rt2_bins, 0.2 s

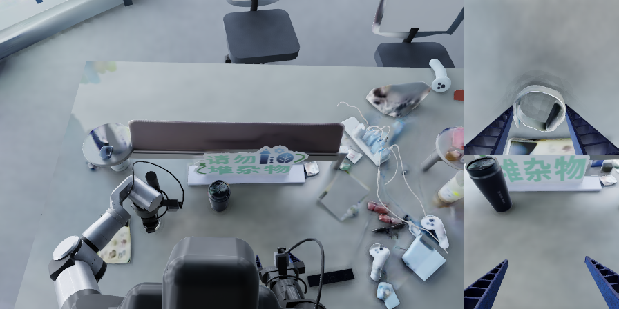R 251 -213 132, 82 14 -55, 15 -99 -2, 103. L 398 233 29, 0 0 -100, -98 -22 0, 67. Camera -23 -46 1301, 49 -2 -87, 0 -100 2

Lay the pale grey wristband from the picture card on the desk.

0 128 128 128 128 128 128 0 127 126 125 128 128 124 105
